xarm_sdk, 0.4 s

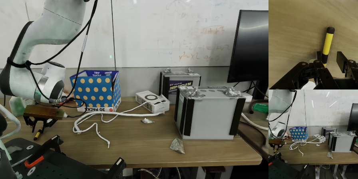R 295 414 24, -20 38 -90, -71 57 40, 34. Camera -3 -250 425, 84 42 -34, 44 -90 -1
arm.set_servo_cartesian([295.2, 413.9, 23.9, 156.0, 9.0, -132.8])
arm.set_gripper_position(323)

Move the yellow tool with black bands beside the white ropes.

arm.set_servo_cartesian([300.0, 414.9, 14.6, 157.0, 8.7, -132.0])
arm.set_gripper_position(2)
